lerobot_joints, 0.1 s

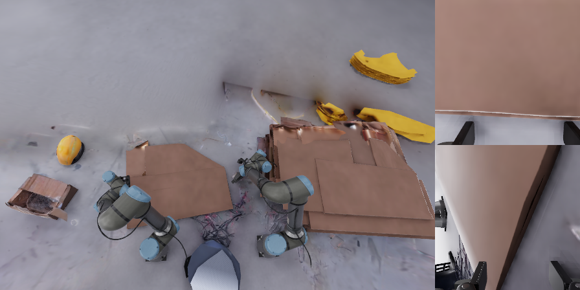R joints -74 -122 -105 -75 141 -38, 452 -172 40, -51 66 -55, 34 -43 -84, 65. L joints -41 -109 -121 -38 91 127, 424 670 2, 1 1 -100, -98 -21 -1, 88. Camera -59 23 1620, 47 -4 -88, -3 -100 3
{"right_j1.pos": -73.9, "right_j2.pos": -122.3, "right_j3.pos": -104.7, "right_j4.pos": -75.2, "right_j5.pos": 140.9, "right_j6.pos": -38.3, "right_grip.pos": 75, "left_j1.pos": -40.8, "left_j2.pos": -109.1, "left_j3.pos": -121.3, "left_j4.pos": -37.6, "left_j5.pos": 90.5, "left_j6.pos": 127.1, "left_grip.pos": 100}

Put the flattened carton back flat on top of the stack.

{"right_j1.pos": -73.9, "right_j2.pos": -122.3, "right_j3.pos": -104.7, "right_j4.pos": -75.2, "right_j5.pos": 140.9, "right_j6.pos": -38.3, "right_grip.pos": 75, "left_j1.pos": -41.2, "left_j2.pos": -108.6, "left_j3.pos": -122.0, "left_j4.pos": -37.4, "left_j5.pos": 90.5, "left_j6.pos": 126.7, "left_grip.pos": 100}
